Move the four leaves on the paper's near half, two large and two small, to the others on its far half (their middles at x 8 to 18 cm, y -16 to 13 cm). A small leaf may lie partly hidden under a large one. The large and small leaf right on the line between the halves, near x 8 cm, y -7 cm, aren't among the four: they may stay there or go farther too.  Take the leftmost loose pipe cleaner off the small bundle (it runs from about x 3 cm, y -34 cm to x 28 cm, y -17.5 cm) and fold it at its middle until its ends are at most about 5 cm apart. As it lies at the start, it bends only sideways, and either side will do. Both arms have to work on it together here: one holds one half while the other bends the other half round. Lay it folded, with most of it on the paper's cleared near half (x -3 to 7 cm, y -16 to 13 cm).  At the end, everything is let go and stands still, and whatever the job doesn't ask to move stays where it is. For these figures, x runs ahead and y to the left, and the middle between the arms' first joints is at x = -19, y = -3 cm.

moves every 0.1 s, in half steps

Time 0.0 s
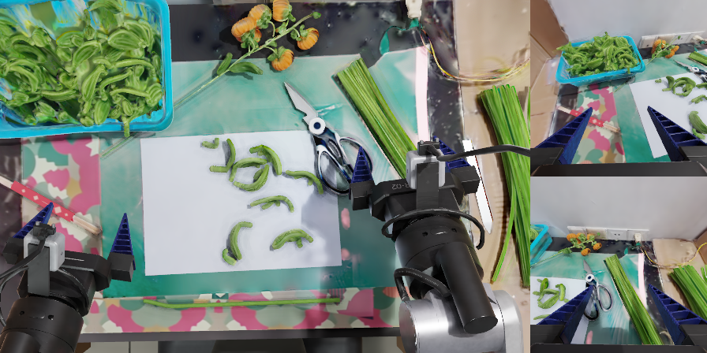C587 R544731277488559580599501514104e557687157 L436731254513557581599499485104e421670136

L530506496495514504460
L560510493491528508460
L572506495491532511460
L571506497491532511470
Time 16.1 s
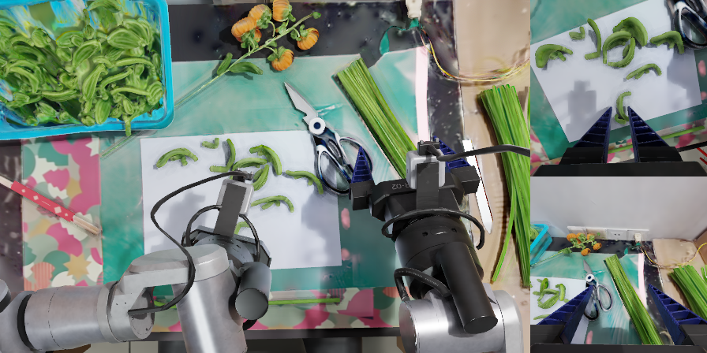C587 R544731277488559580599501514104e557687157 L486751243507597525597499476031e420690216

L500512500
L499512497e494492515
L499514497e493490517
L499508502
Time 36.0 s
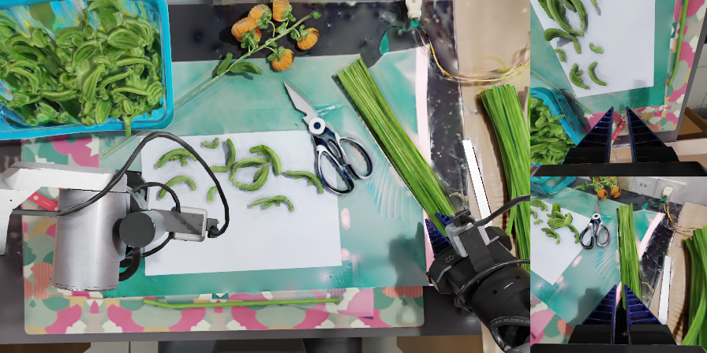C587 R560749251463571560585500553017e601655160 L451738250501600500489500401026e396637246

R498508503
R499508502
R500508500
R500506500
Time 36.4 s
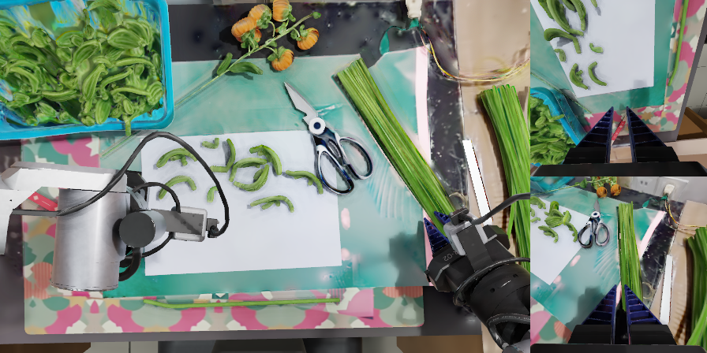C587 R560751251463571560585500553017e601656161 L451738250501600500489500401026e396637246

R500506500
R500506500
R498506499
R500500500
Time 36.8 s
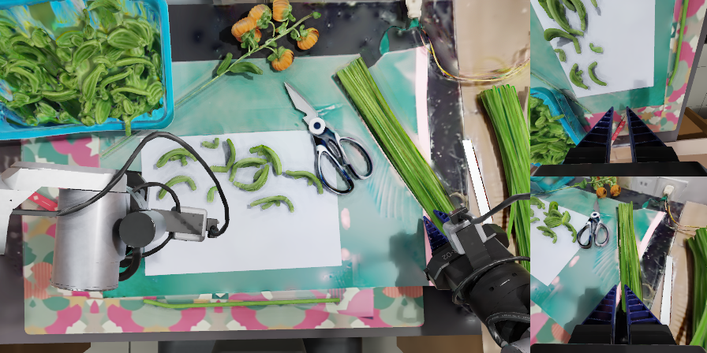C587 R560751252462570561585500553016e601657161 L451738250501600500489500401026e396637246

R500500500
hold
hold
hold
R507502488
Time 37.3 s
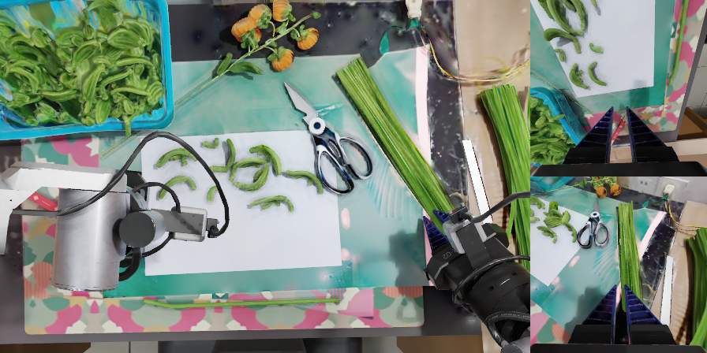C587 R560751252462570560585500553016e601656161 L451738250501600500489500401026e396637246

R514502476
R518504464
R519504463
R512504475
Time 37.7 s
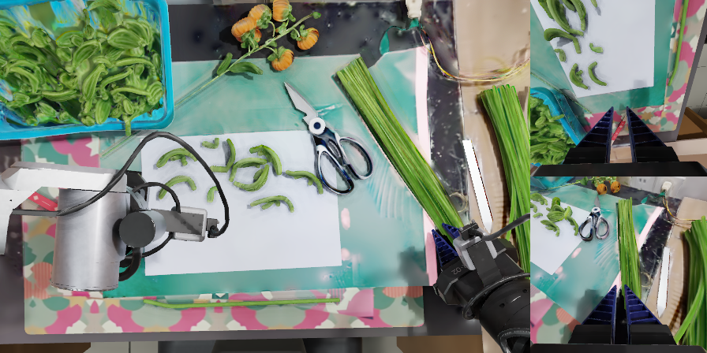C587 R563751246462570561585500553016e604651161 L451738250501600500489500401026e396637246

R504496489
R500486496
R507486492
R512492491
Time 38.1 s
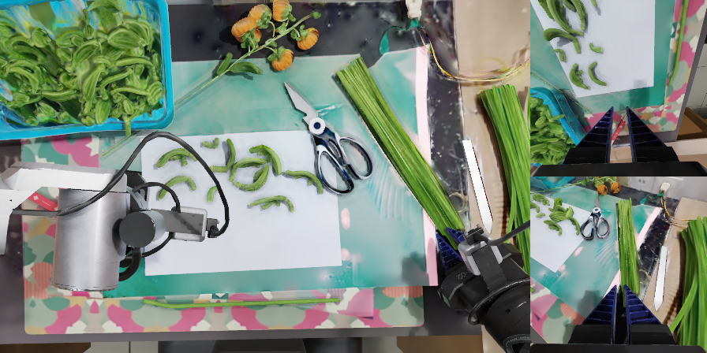C587 R564749245463570560585500553016e605648161 L451738250501600500489500401026e396637246

R513496489
R511498488
R510498490
R509500492
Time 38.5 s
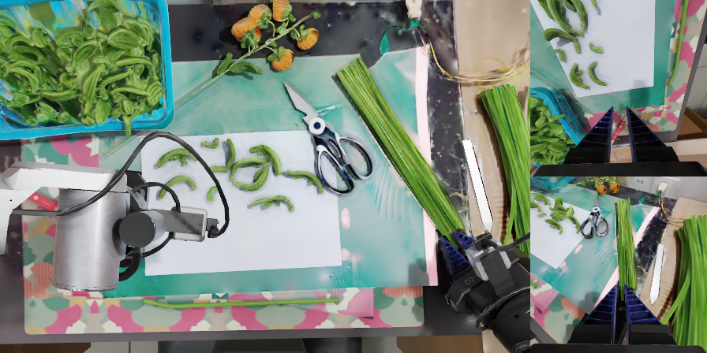C587 R566748243463570560585500553016e607643163 L451738250501600500489500401026e396637246

R509500492
R508498491
R506500494
R502502497
